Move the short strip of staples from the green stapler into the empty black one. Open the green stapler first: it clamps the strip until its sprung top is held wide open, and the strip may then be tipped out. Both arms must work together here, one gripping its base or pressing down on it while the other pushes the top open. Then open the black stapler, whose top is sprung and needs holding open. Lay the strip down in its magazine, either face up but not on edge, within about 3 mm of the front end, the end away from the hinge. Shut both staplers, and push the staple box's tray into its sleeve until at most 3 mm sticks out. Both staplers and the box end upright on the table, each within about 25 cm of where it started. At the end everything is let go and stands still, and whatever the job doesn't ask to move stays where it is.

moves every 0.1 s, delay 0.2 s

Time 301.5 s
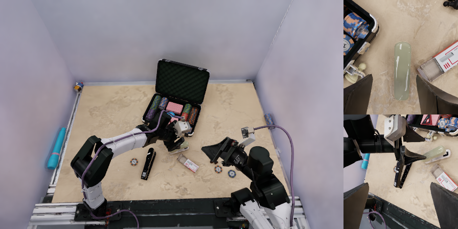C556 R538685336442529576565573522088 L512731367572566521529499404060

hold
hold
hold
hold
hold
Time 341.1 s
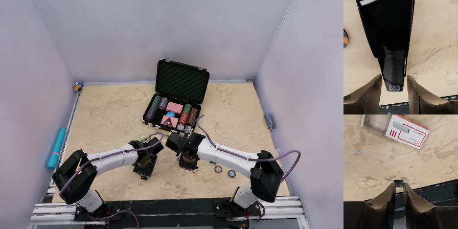C556 R519728331507597522597499474012 L469747330502599513596501472033

L499499500500500500477
L499499500500500500477
L499499500500500500477
L500500500504500499490
L500501500507500498490
L500500500514500496490
L500500501520500494490
L500499502525499494490
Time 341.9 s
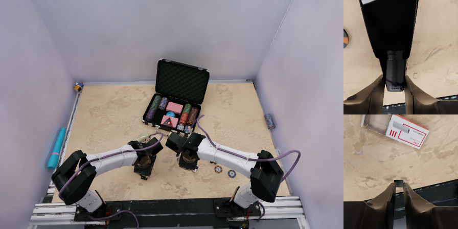C556 R519728331507597522597499474012 L469747330505599515596500472024

L501499504527498493490
L502500506527496493490
L502500507527496493490
R495500503 L502500507527495492490
R489501507 L502499507527495492490
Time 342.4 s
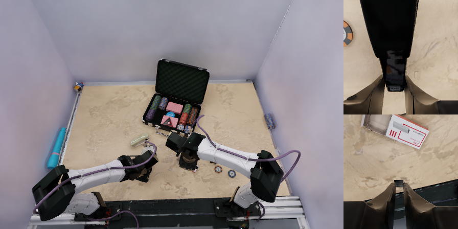C556 R519728331507597522597499474012 L469746328513590542595501469024

R477502514 L502500507527495492490
R469503519 L501500507527495492490
R475503515 L500501507520495493490
R474503515 L498501506519495493490
R472502516 L497502504519495493490
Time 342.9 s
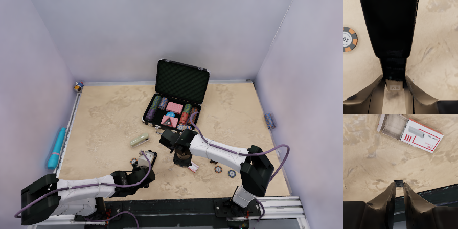C556 R510729336507597523597499475012 L470745329521571567595502469024

R476501514 L496502502517496495490
R474503515 L495502501518496495490
R475504514 L495502501519496495490
R478502513 L495502501516497496490
R475503514 L496501501515497495490
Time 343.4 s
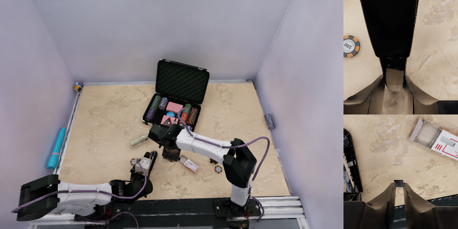C556 R497730344505597524597501475012 L470744330525552582596501470024

R477504513498501498500 L496501501514497495490
R480502512 L495501500512498496490
R478504513 L496501500510498497490
R481504511498501497500 L496501500508499497490
R481502510498501497500 L495504499506499499490
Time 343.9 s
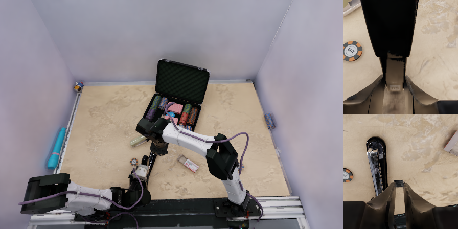C556 R485731351504597524597502474012 L470743330525537589596500473024

R484506509498501497500 L495504498505500500490
R490508505497500496500 L495504498504500501490
R492508504497500496500 L495504498
R493507504498500497500 L495504498
R499505500498500497500 L495504498
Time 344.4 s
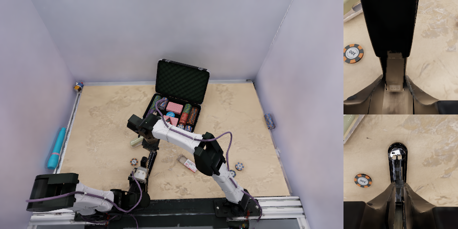C556 R476733356504597524597502474012 L470743330525532591596500473024

R503506498498500497500 L495504498
R505507496498500497500 L495504498
R504509497 L496504499
R504512497 L496504499
R504514497 L497504499
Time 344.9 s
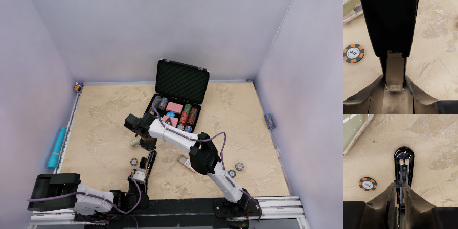C556 R475735356505597524597501474012 L470743330525531592596500473024

R504516497 L497504499
R505516496498500497500 L497504500
R506514496498500497500 L497504500
R506511496 L497504500
R506510496498500497500 L497504499
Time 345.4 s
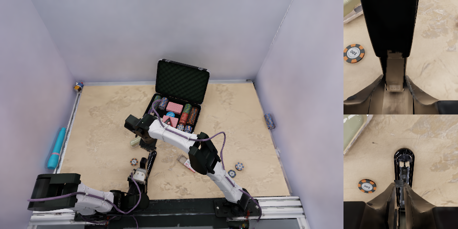C556 R475736356505597524597501474012 L470743330525531592596500473024

R506510496 L497504499
R506509496 L497504500
R506509496 L497504500
R504506498 L497504499
R502503499 L497504499
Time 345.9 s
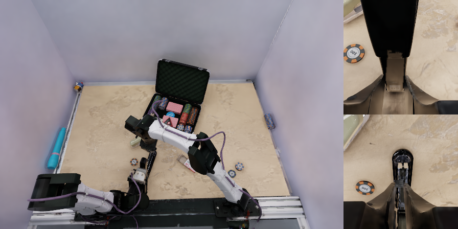C556 R476738356507597522597499474012 L470743330525531592596500473024

L497504500
L497504500
L497504499
L497504499
R501501502 L497504500
R502502505500499501500 L497504500
R502502505 L497504499
R503504504 L497504499
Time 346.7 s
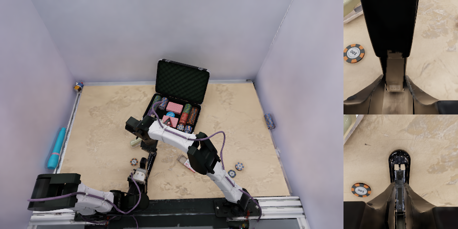C556 R476739355508597522597498474012 L470743330525530592596500473024

R501503504 L497504500
R501503503 L497504500
R500501504 L497504500
R501501503 L497504499
R501500503 L497504499
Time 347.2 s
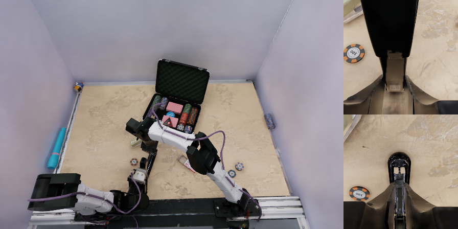C556 R477742355508597522597498474012 L470743330525530592596500473024

R501500503 L497504500
R501499503 L497504500
R501498503 L497504499
R501498503 L497504499
R501498503 L497504499
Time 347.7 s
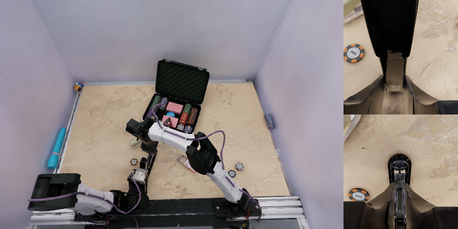C556 R476743355508597522597498474012 L470743330525530592596500473024

R501498503 L497504500
R501497503 L497504500
R501497502 L497504499
R501497501 L497504499
R501497500 L497504499
R500497499 L497504500
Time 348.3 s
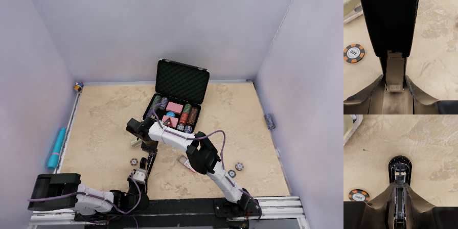C556 R477743356507597522597499475012 L470743330525530592596500473024

R500497498 L497504500
R500497499 L497504499
R500497499 L497504499
R500497499 L497504499
R499497499 L497504500
L497504500
L497504499
L497504499
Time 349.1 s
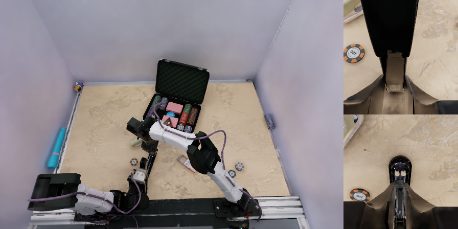C556 R477742357506597522597499475012 L470743330525530592596500473024

L497504500
R502500499 L497504500
R504499498 L497504499
R504499499 L497504499
R504500500 L497504500
R503500503 L497504500
R504501506 L497504499
R504501508 L497504499
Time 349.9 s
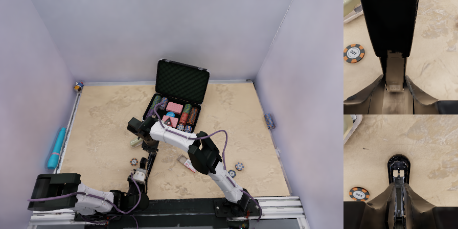C556 R477742356506597522597500475012 L470743330525530592596500473024

R503501509 L497504500
R503501510 L497504500
R502501511 L497504499
R502501511 L497504499
R502501509 L497504500
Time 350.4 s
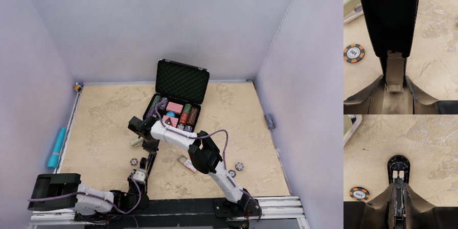C556 R478742357505598521597501475012 L470743330525530592596500473024

R501502506502499498500 L497504500
R501503506502499497500 L497504499
R501503506502499497500 L497504499
R501503506502500497500 L497504499
R501504505 L497504500
R502504502 L497504500
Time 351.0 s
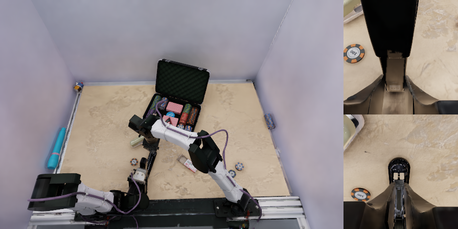C556 R477741359505597522597501476012 L470743330525530592596500473024

R501503501 L497504499
R501503500 L497504499
R501503499 L497504499
R501503499 L497504500
R500503499 L497504500
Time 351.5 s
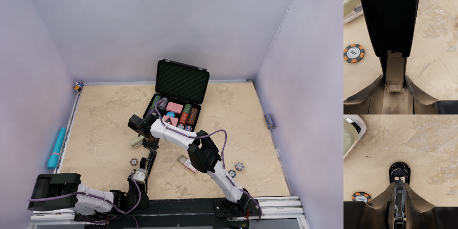C556 R478741360506597523597500475012 L470743330525530592596500473024

R500503499 L497504499
R501502499 L497504499
R500502499 L497504500
R500501499 L497504500
L497504499
L497504499
L497504499
L497504500
R499500496 L497504500
R499500494 L497504500
R499500491 L497504499
R500500490 L497504499
R501500490 L497504500
R502500490 L497504499
R501497491 L497504499
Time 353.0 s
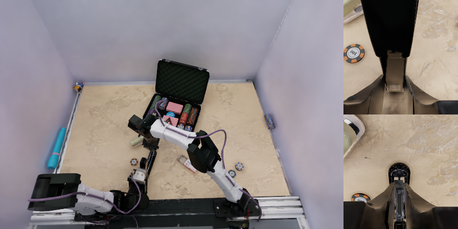C556 R478743359508597523597499474012 L470743330525530592596500473024

R499495492 L497504500
R498493493 L497504500
R497493493 L497504499
R497493493 L497504499
R497493494 L497504500
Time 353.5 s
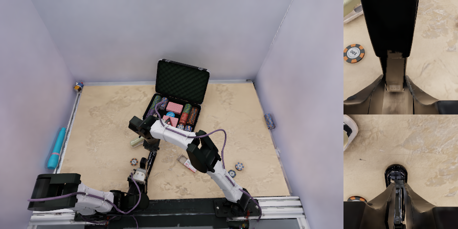C556 R479744359509597522597497474012 L470743330525530592596500473024

R497492496 L497504500
R497493498 L497504500
R498494500 L497504499
R499497501 L497504499
L497504500
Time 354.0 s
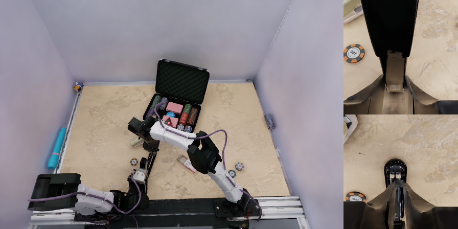C556 R479742357508597523597498475012 L470743330525530592596500473024

L497504500
L497504499
R496501502 L497504499
R493500502 L497504500
R493500503 L497504500
R493500503 L497504500
R495504503 L497504499
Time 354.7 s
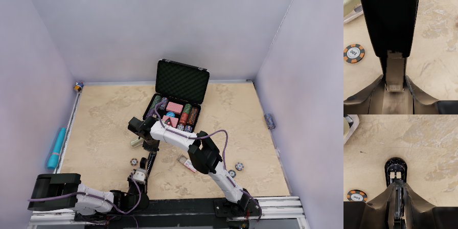C556 R478741357507597523597499475012 L470743330525530592596500473024

R497506504 L497504499
R498506505 L497504499
R499506506 L497504500
R500505507 L497504500
R501505508 L497504499
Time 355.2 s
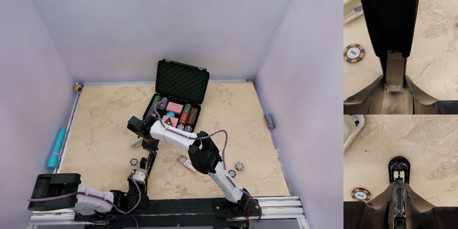C556 R477741357506597523597500475011 L470743330525530592596500473024

R501505507 L497504499
R501505507 L497504500
R501505507 L497504500
R501505507 L497504500
R500505506 L497504499
R500505506 L497504499
R500504506 L497504499
R501503504 L497504500
R501503501 L497504500
R502502499 L497504500
R501502498 L497504499
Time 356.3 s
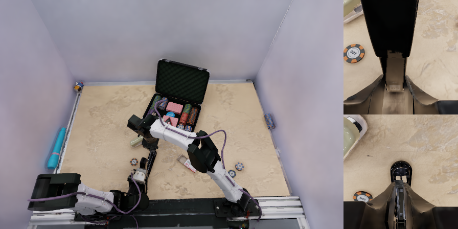C556 R477741360506597523597500474012 L470743330525530592596500473024

R501502498 L497504499
R501502499 L497504500
R501502499 L497504500
R501502499 L497504499
R501502499 L497504499
R501502499 L497504499
R501501499 L497504500
R501501499 L497504500
L497504500
L497504499
R500501497 L497504499
R500502494 L497504499
R501501492 L497504500
R503502490 L497504500
R503502490 L497504499
R502499491 L497504499
R500494494 L497504500
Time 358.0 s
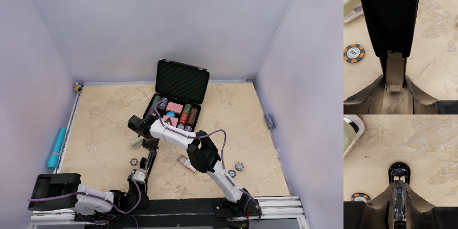C556 R479744358509597521597497475011 L470743330525530592596500473024

R498493495501500503500 L497504499
R498492495501500503500 L497504500
R497492495 L497504499
R497492495 L497504499
R497492496 L497504499
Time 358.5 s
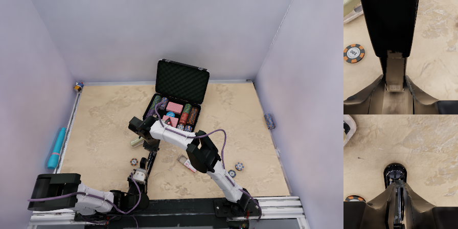C556 R479744358509597521597497475011 L470743330525530592596500473024

R497492496 L497504500
R497492496 L497504500
R497492497 L497504499
R496493499 L497504499
R496495501 L497504500
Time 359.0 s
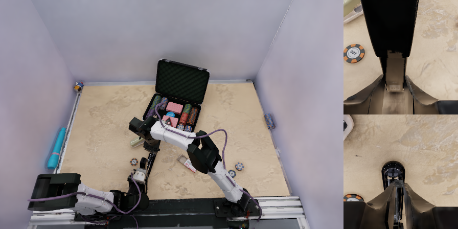C556 R479743357508597522597497476011 L470743330525530592596500473024

R497498501 L497504500
R498500501 L497504499
R498500501 L497504499
L497504499
R496500502 L497504500
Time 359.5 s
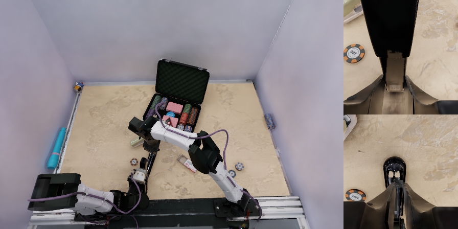C556 R479742357507597522597499475012 L470743330525530592596500473024

R493500503 L497504500
R492499503 L497504500
R492500505 L497504499
R496504504 L497504499
R500507505 L497504499
R501507507 L497504500
